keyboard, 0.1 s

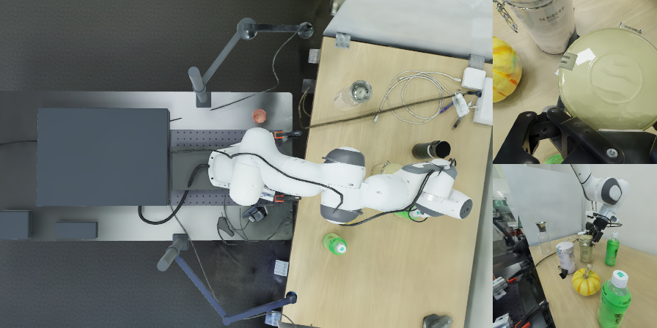R 624 1885 -27, -40 87 29, 62 3 79, 84. Camera 2013, 3 100 1, 100 -3 0

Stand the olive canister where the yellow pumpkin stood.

> x40
